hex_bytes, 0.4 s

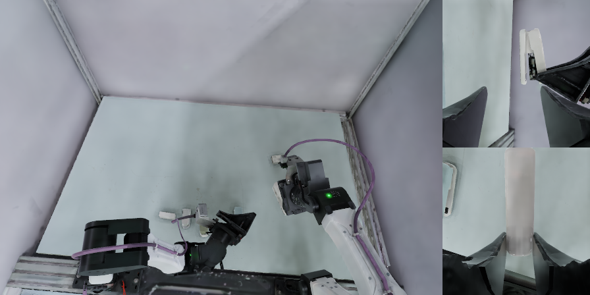R 228 787 303, -15 88 46, 96 1 29, 28. L 99 814 265, 52 15 84, 23 -97 3, 59. Camera 938, 2 84 54, 100 -2 0

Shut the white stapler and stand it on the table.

71E5B29047B580188ECD5ABE7A06FC9098998E1503
